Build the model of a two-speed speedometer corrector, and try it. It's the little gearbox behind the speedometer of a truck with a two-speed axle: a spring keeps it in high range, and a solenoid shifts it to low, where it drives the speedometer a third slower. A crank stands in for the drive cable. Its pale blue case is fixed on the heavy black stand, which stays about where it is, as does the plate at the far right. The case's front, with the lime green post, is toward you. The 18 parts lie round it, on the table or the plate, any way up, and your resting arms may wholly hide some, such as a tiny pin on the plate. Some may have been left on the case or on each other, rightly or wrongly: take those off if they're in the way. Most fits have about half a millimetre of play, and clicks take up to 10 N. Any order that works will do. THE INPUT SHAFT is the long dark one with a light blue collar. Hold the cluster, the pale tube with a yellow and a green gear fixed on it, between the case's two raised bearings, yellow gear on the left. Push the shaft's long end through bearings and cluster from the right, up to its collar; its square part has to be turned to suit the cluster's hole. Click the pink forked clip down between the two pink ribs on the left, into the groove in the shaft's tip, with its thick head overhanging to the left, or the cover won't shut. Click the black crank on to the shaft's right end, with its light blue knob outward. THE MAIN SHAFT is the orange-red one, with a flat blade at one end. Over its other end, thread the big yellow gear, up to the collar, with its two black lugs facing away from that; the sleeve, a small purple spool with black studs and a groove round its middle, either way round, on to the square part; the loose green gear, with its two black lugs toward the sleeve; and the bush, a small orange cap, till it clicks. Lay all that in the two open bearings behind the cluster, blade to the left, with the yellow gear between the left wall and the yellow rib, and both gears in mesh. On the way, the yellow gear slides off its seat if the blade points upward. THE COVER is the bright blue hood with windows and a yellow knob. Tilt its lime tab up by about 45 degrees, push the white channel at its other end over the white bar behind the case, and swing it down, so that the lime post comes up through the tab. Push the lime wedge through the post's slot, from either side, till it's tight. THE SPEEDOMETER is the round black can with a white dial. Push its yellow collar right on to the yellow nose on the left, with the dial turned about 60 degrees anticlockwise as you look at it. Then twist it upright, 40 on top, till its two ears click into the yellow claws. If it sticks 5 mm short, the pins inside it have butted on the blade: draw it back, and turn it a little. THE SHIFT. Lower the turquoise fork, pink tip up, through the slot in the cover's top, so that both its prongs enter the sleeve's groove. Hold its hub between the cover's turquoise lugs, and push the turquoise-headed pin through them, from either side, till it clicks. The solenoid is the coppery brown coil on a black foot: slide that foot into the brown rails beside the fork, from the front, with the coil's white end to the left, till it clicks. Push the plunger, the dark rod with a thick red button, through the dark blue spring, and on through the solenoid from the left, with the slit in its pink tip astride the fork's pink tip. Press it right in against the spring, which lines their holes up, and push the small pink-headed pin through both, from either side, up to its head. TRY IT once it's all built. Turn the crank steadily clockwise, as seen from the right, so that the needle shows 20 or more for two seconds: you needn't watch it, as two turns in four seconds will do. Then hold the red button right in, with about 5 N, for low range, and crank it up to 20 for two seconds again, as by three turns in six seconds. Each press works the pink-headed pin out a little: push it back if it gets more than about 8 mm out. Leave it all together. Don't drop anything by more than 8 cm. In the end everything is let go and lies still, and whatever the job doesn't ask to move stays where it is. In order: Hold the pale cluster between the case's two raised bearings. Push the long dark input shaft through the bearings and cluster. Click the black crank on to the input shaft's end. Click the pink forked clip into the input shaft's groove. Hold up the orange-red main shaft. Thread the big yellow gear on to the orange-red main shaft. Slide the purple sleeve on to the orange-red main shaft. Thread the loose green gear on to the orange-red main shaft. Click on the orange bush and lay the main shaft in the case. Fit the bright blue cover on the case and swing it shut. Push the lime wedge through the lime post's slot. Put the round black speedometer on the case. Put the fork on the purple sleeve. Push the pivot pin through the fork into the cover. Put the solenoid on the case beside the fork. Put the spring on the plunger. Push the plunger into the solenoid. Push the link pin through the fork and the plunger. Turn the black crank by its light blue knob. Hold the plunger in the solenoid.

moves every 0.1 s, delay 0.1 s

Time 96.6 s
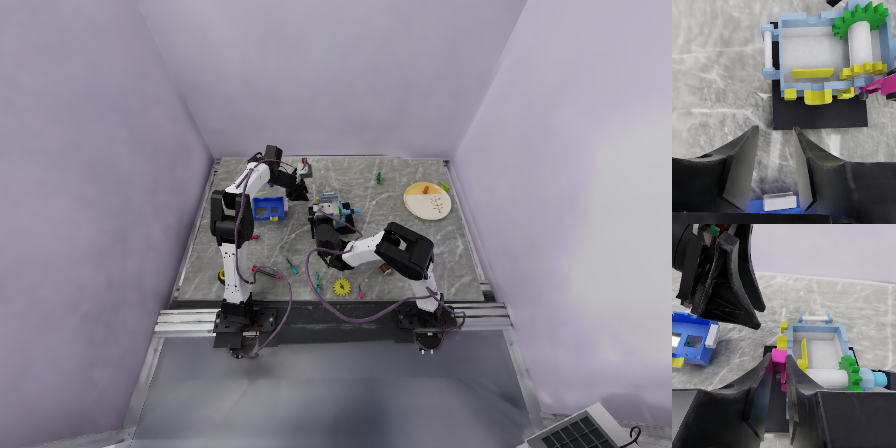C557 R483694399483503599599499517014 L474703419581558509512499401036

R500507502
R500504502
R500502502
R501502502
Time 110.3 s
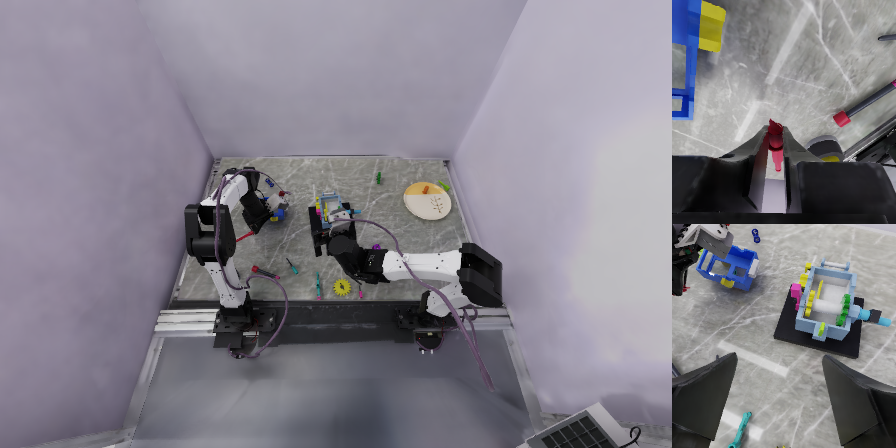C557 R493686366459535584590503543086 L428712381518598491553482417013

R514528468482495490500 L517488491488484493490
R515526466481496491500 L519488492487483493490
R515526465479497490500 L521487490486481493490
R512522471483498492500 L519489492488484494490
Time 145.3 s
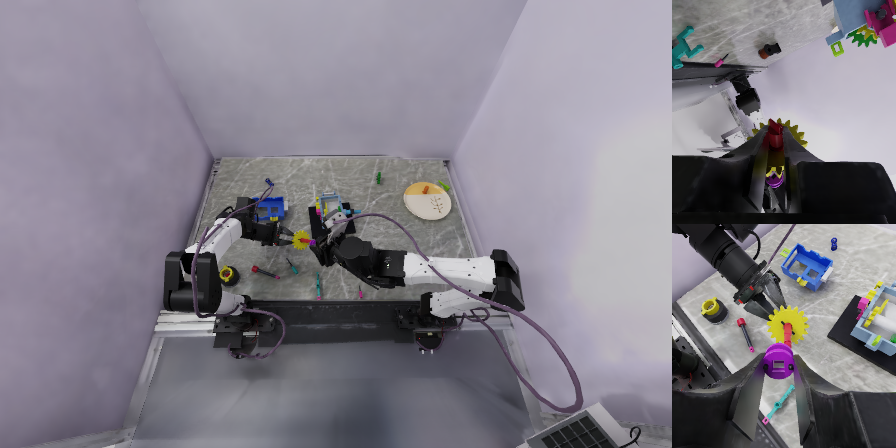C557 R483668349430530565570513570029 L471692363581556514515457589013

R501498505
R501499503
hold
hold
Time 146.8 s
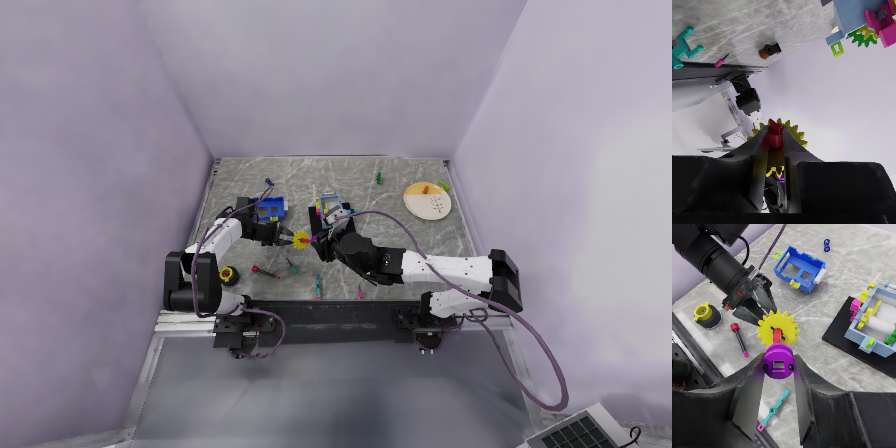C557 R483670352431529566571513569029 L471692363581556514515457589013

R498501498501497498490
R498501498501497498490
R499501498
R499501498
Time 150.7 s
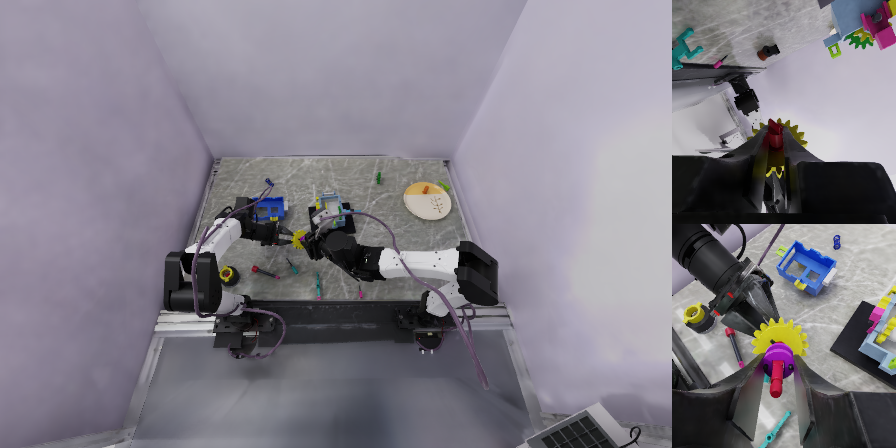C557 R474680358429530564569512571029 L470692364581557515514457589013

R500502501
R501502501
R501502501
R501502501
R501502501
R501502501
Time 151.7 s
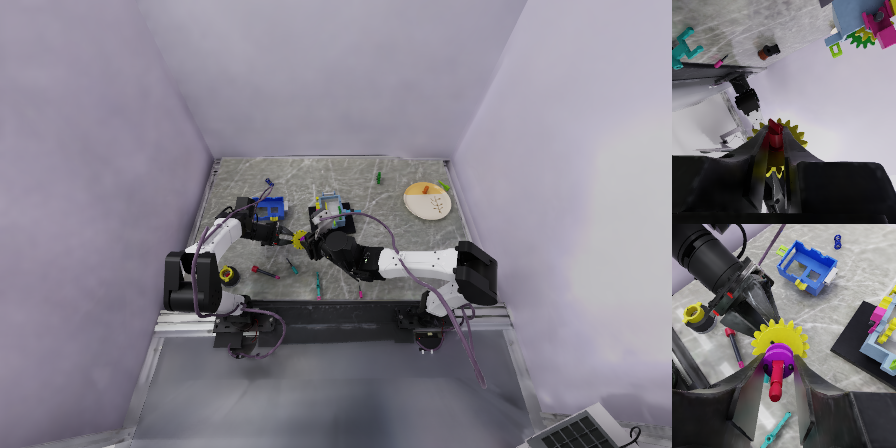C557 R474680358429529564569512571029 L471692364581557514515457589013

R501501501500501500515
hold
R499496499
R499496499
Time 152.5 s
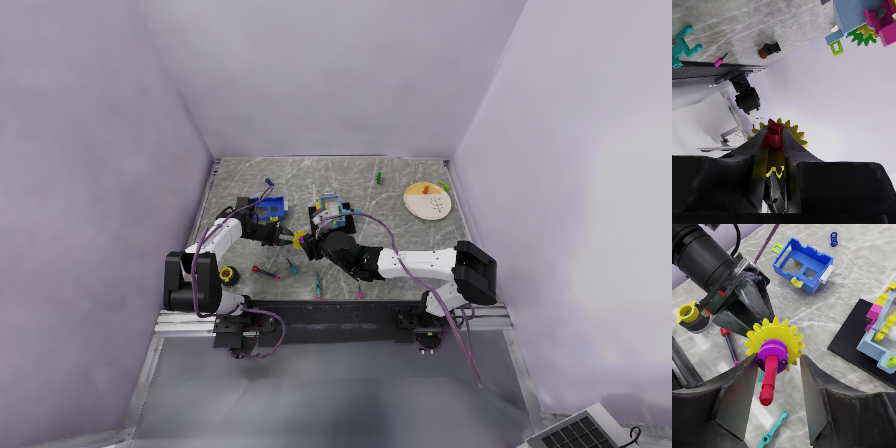C557 R475682359430530565571511570043 L471692363582556514515457589013

R523474478
R530471477500501501500 L507495506493499497490
R534473480499502500500 L514489511486499495490
R537488498498507497500 L520483517482499493490
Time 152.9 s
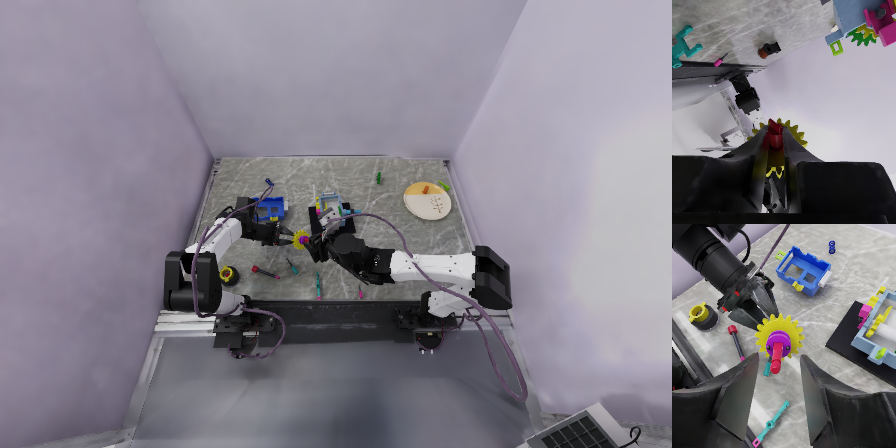C557 R481671354429526566570512571043 L472691365582556512514459590013

R540503513497511494500 L523479518480499493490
R542511525496514493500 L523478516480498493490
R533513521496512494500 L517483510483498494490
R531510524496511495500 L518483511482498495490
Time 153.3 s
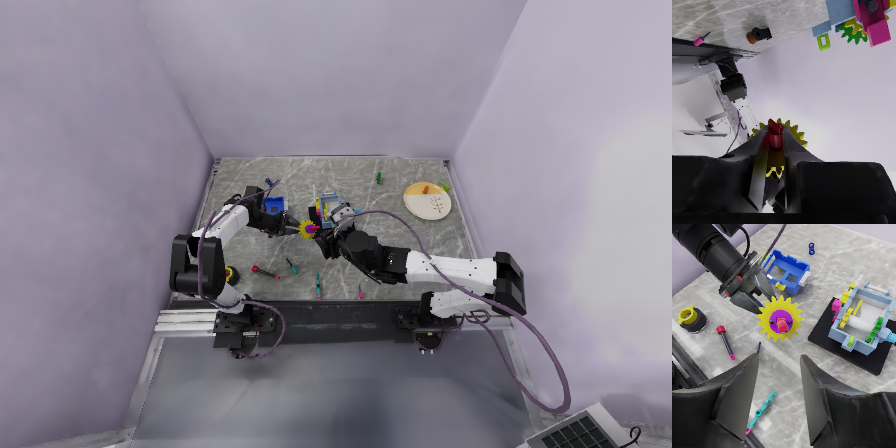C557 R491671359438530573577509563043 L478686371585552505513470594013

R529508524497509497500 L520482513481498495490
R533508531497510497500 L524478517480498495490
R526506523498507498500 L519483512483498496490
R522506521498505499495 L517484510483498496490
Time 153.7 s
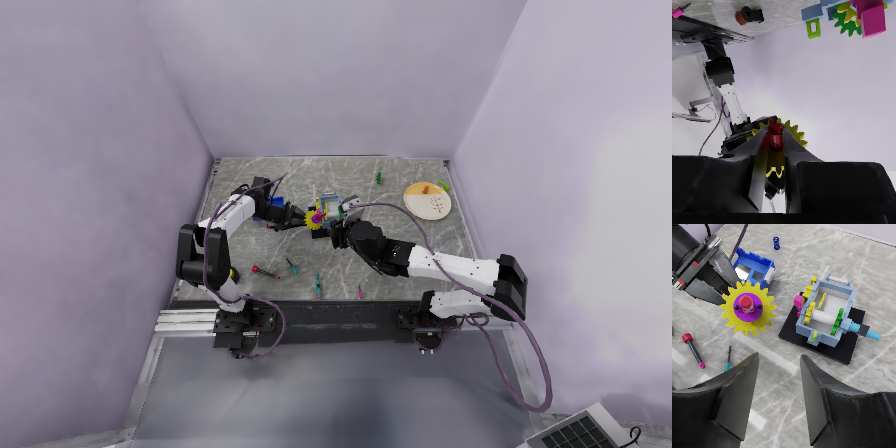C557 R500673370449533580585507552043 L484681376587549499512481597013

R521507522498504498495 L516485510482498497490
R525509529498505498500 L519483513481499496490
R520505524499504499500 L516486509484499497490
R516508523499502498500 L514488506484499497490
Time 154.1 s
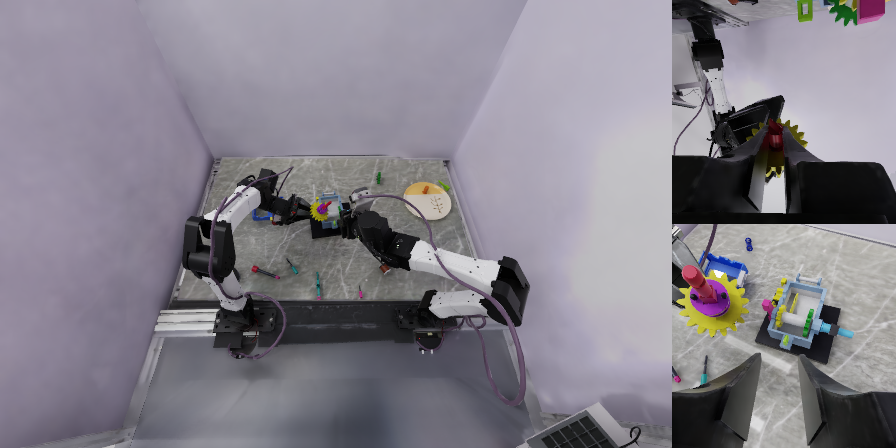C557 R508675379457534583590507544039 L488677381588547495511491599013

R513509524498501498500 L512490504484499498490
R517511532498503498500 L513488507484499497490
R513509526 L511491506487500498490
R511506526500502500500 L510492504487500498490
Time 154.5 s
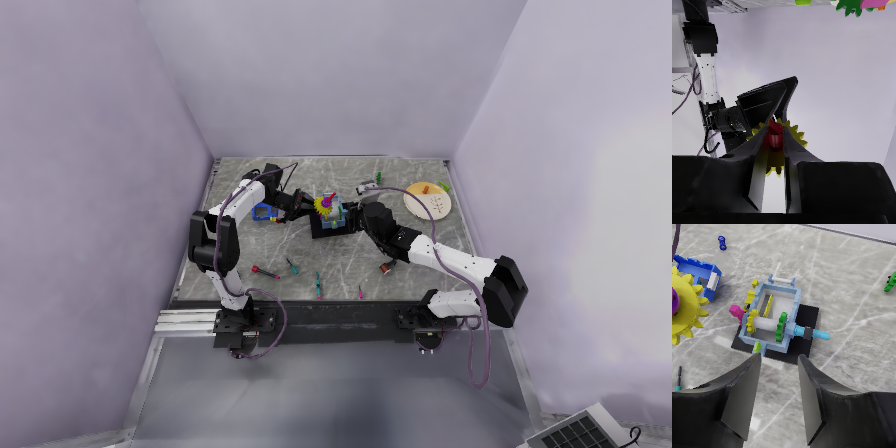C557 R515680388464538585593504537039 L491674384589545491510500600013

R509503528501501501500 L509493503487500498490
R514504536501503501500 L510492503486500498490
R512502529 L509494501488500498490
R509499529501502501500 L508494501488500499490
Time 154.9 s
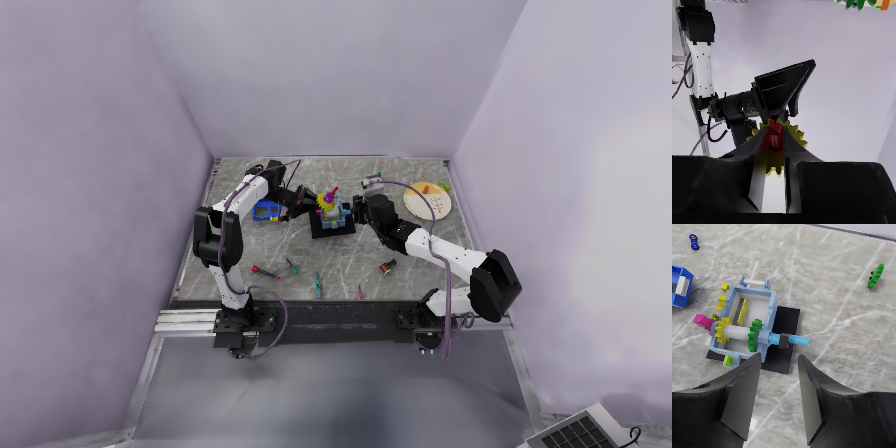C557 R521685397471541586595503531039 L493672386590543488510507599013

R507495531502501502500 L507495500488500499490
R511496539503503502500 L508494501487500499490
R509494532503502502500 L506496500489500498490
R507494532503502502500 L505497499490499499490
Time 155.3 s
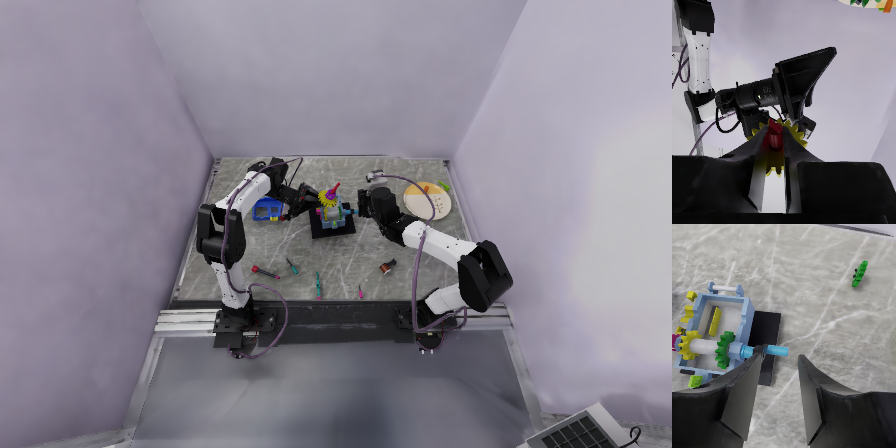C557 R527689406477543587597501525039 L494671387590542485510513599013

R506492534503502503500 L504498498492499499490
R510494543504504503500 L503498498493499499490
R509494534503503502500 L503498498494500499490
R508496533503503502500 L503498498495500499490
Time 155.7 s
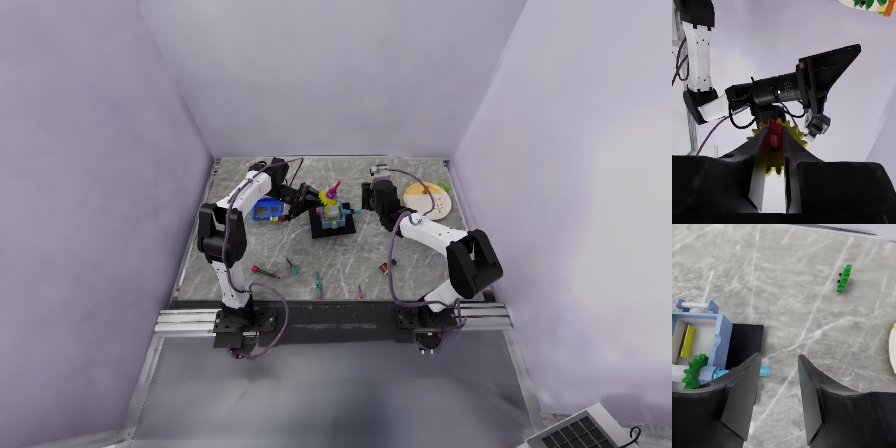C557 R531692416482544588598501519039 L494671387590541485510516598013

R507495534503502502500 L503498498496500499490
R511496542503504502500 L502499499497500499490
R510496534503503502500
R510498533503503501500
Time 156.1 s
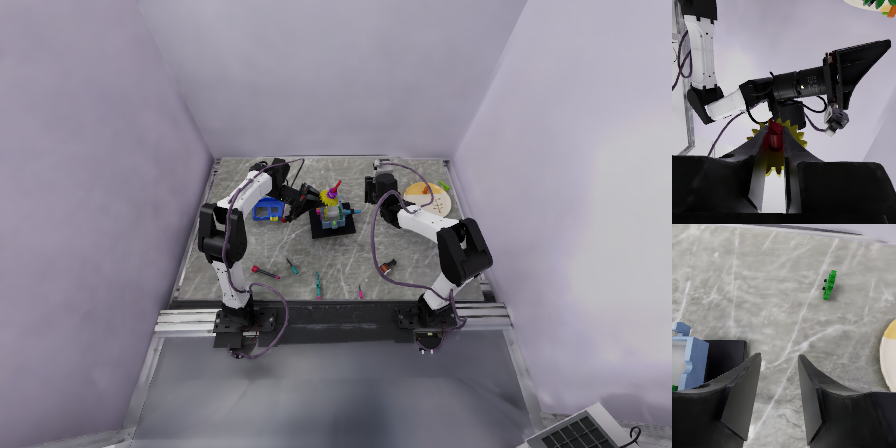C557 R536696425487545588599501514039 L495670386590539483510519598013

R508499535503503501500
R511499543503505501500
R510498535503504501500
R511500533502505501500
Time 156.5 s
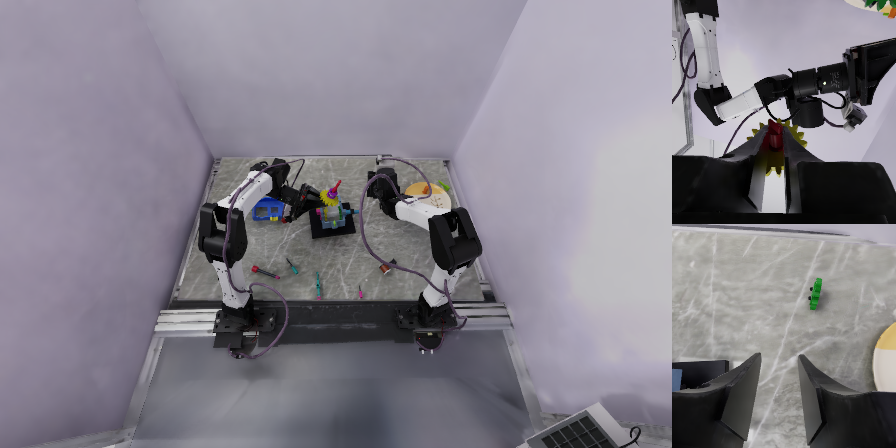C557 R539700435493546589600500508039 L495670386590539483510520598013

R511501534502506501500
R514503543502508501500
R513502534502507501500
R514505529501507501500
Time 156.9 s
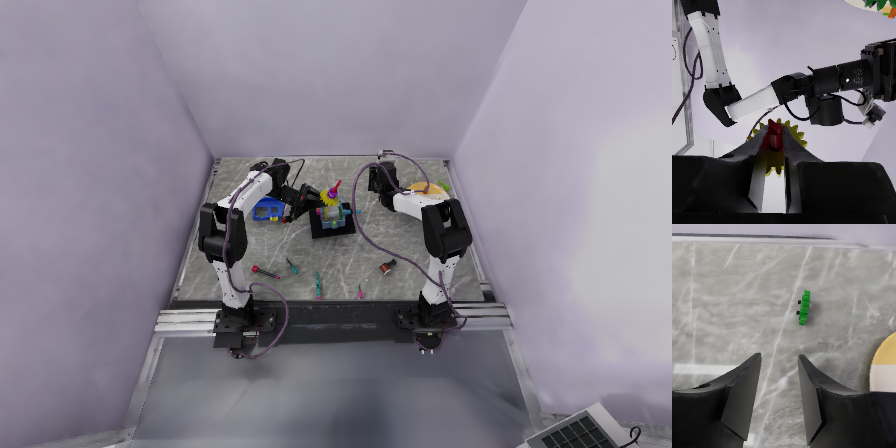C557 R543704445498546589600499503039 L495670386590539483510520598013

R512504525501507501500
R510502528502507501500
R510504525501507502500
R509503519500507502500
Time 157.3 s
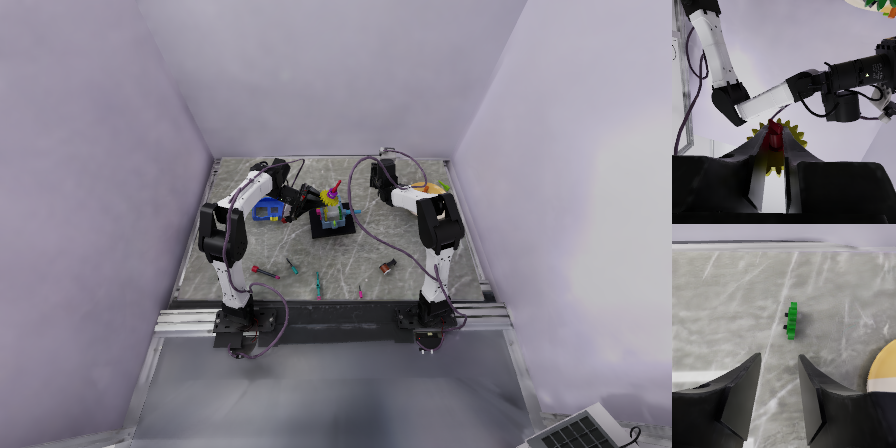C557 R546707451503546589600497497039 L495670386590539483510520598013

R507502515501505502500
R505501513501504502500
R504502511501503502500
R503502511501503502500
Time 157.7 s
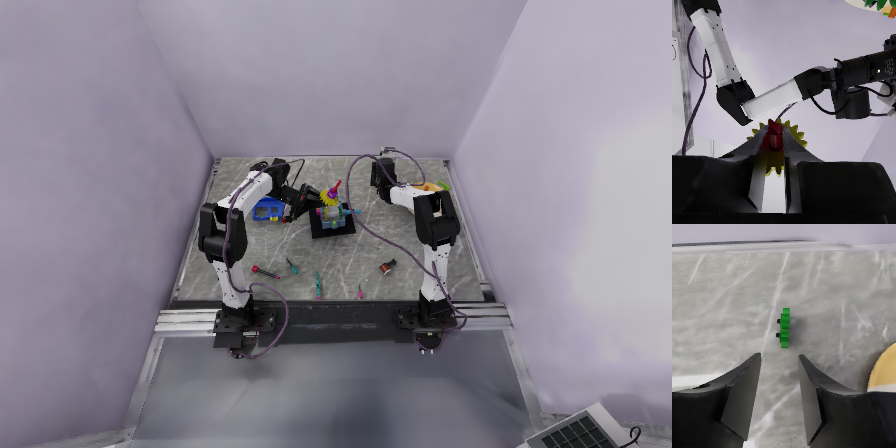C557 R547710454507547588600497494039 L495670386590539483510520598013

R503500512501503503500
R502499512502503503500
R502498512502503503500
R503497509502503503500
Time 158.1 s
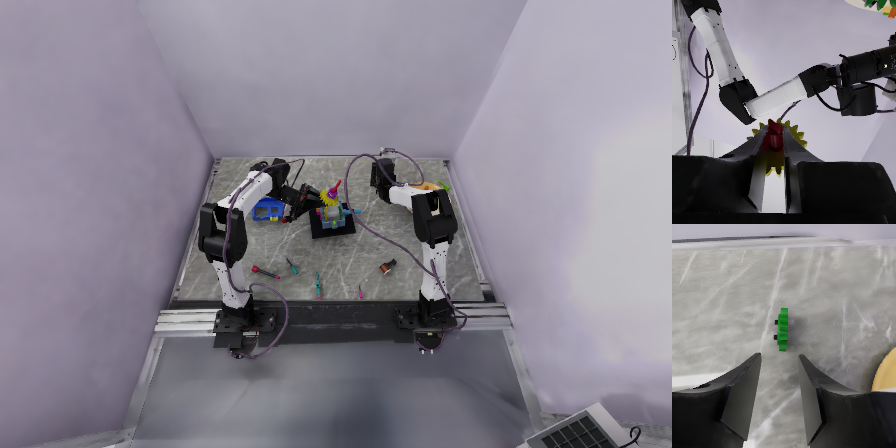C557 R548713455508548587600496493039 L495670386590539483510520598013

R502495508502502503500
R501492508503502503500
R501491508503502503500
R500491508503502503500
R500491508503502503500
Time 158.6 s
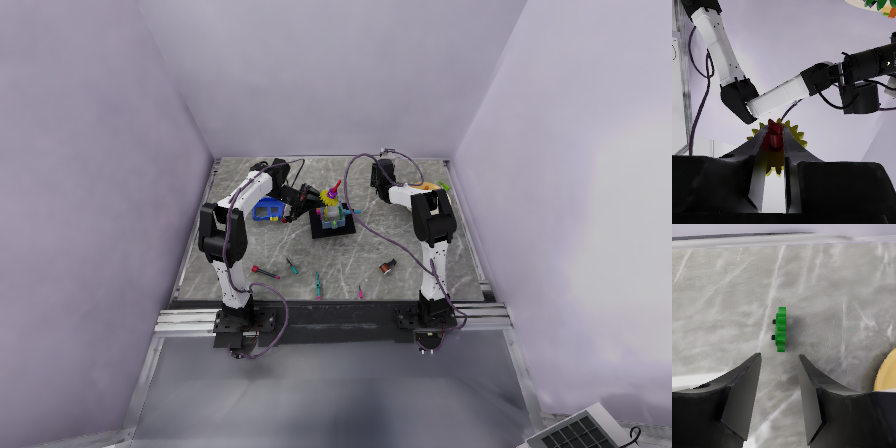C557 R548713456508548587600497492039 L495670386590539483510520598013

R500492507503502502500
R501495504
hold
hold
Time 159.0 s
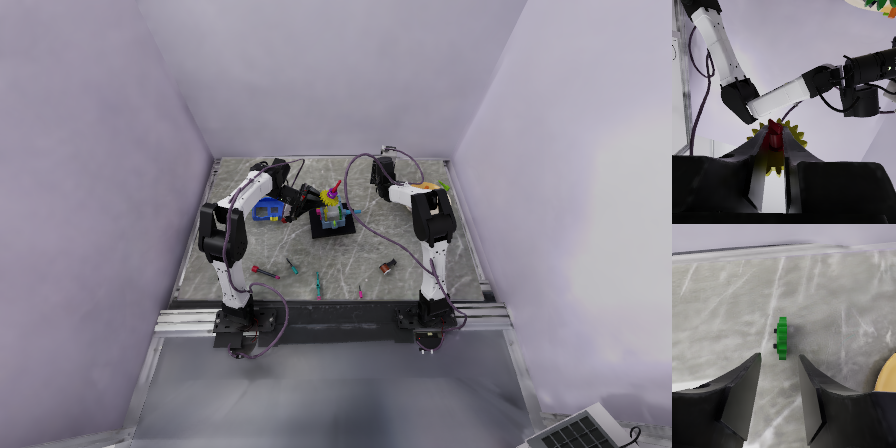C557 R548711457509546588600499491039 L495670386590539483510520598013

hold
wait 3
R501504506
R503507512501499499500
R503509514
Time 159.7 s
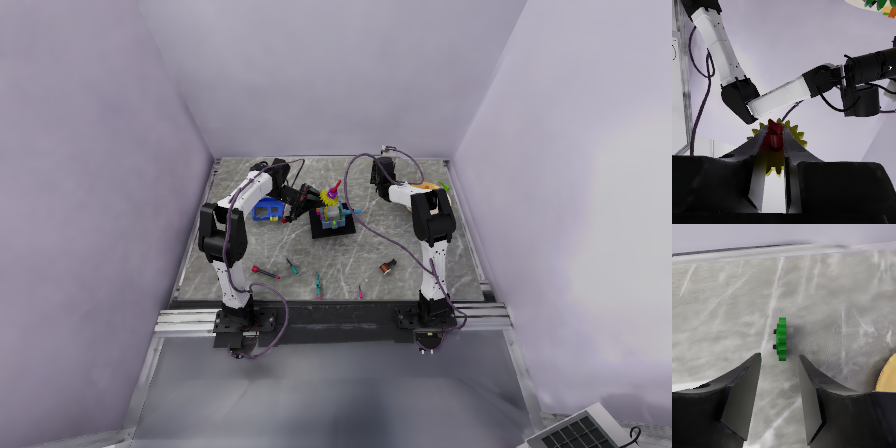C557 R548712459509545589599499490039 L495670386590539483510520598013

R503512510
R501511506
R498508505
R497507506
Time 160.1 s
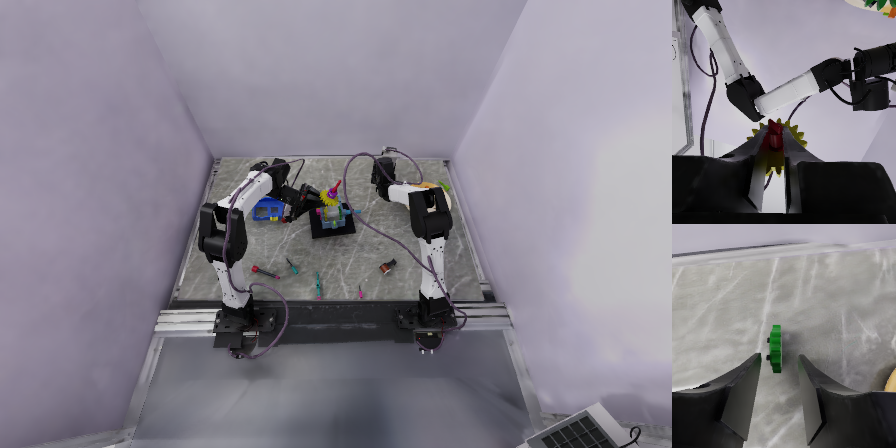C557 R550716462511546588599499488039 L495670386590539483510520598013

R497505505
R498506504
R498507504
R497505504
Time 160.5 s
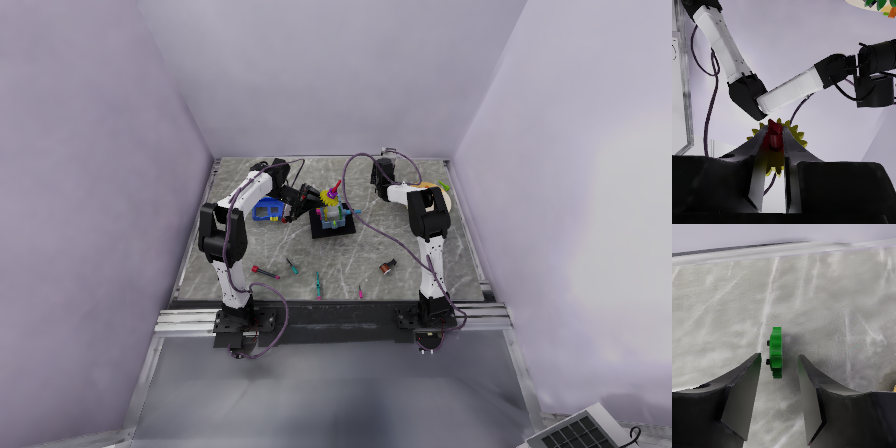C557 R550718463511545588599499488039 L495670386590539483510520598013

R497503503
R497501501500497499500
R497499500501497499500
R497500500501497499500
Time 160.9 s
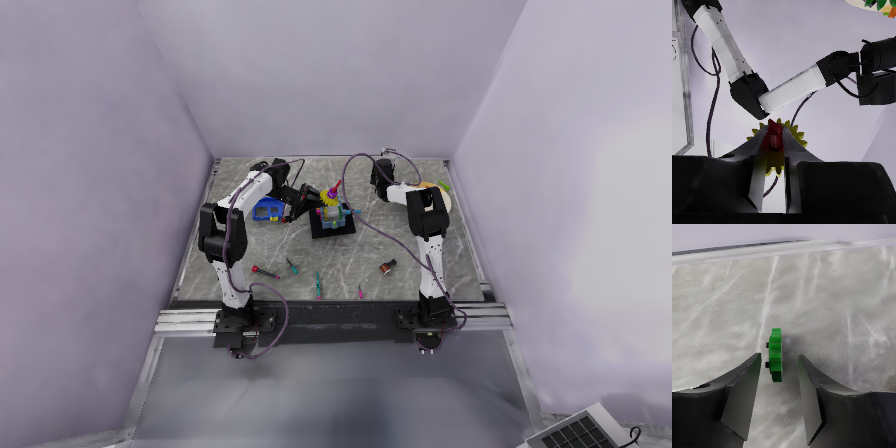C557 R550719464511545589599500488039 L495670386590539483510520598013

R497500500500497499500
R497502499
R498503498
R499503498
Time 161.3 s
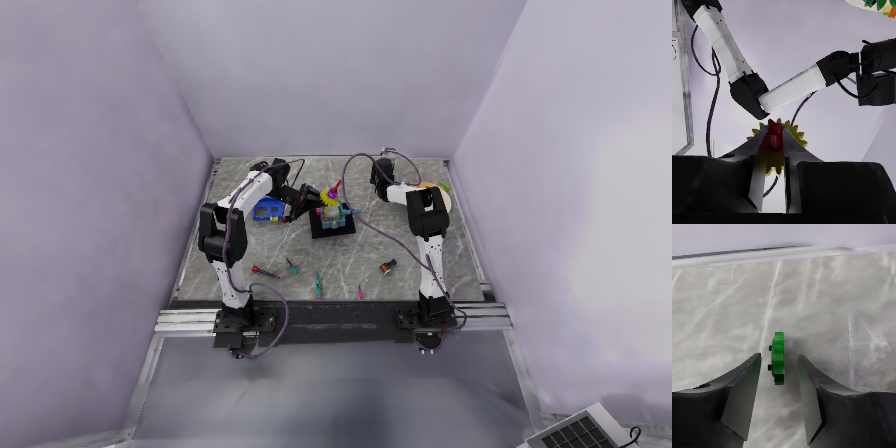C557 R549718464509544589600499490039 L495670386590539483510520598013

R500503498
R500503498
R501503498
R501503498
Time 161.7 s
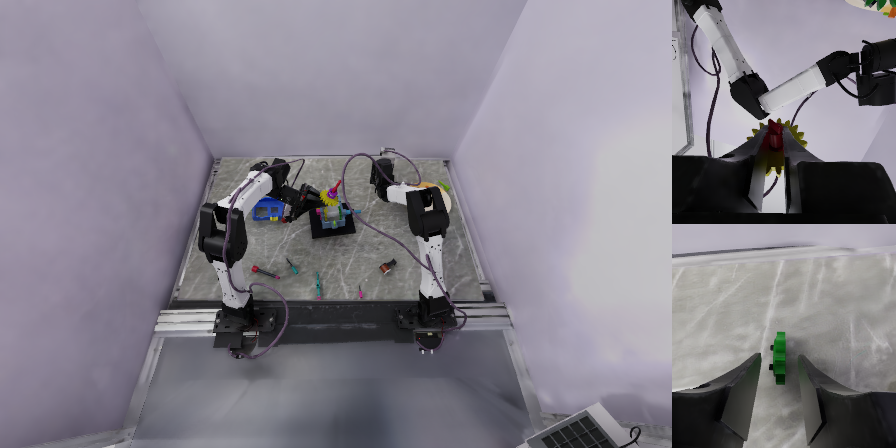C557 R549718464509544589600499491039 L495670386590539483510520598013

R501503498
R501503498
R501503498
R501503498
R501503498
R501502498
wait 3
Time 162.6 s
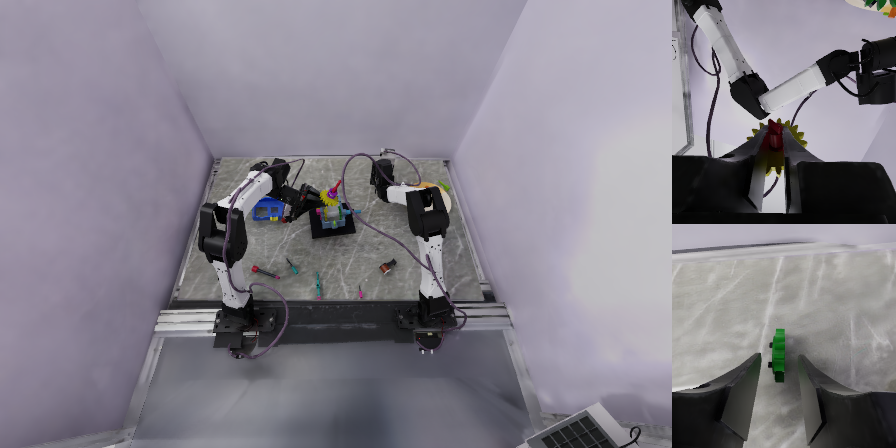C557 R549719464509545589600499491039 L495670386590539483510520598013

hold
R500499500500500500462
R500499500500500500462
R500499500500501500474
R500499500500501500490
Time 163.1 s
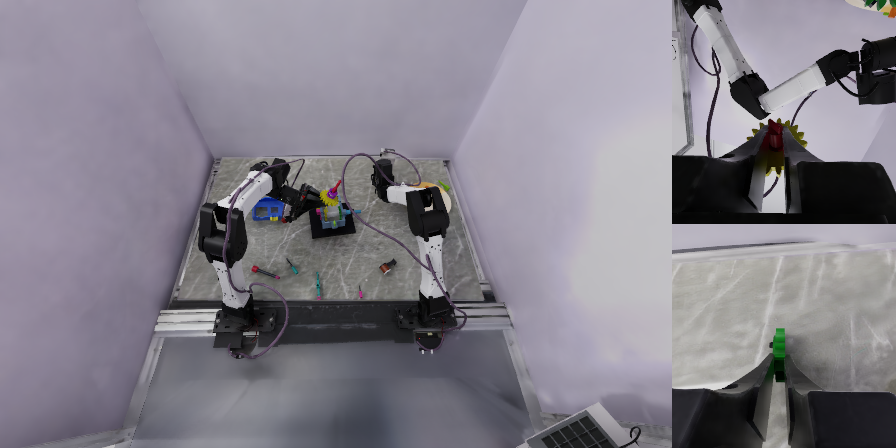C557 R549719464509545589600499491012 L495670386590539483510520598013

R500499500500500500489
R500499500500500500489
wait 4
R500487500
R500474500
R496461494502495497490
R492449488505489494490
R487438483510484491490
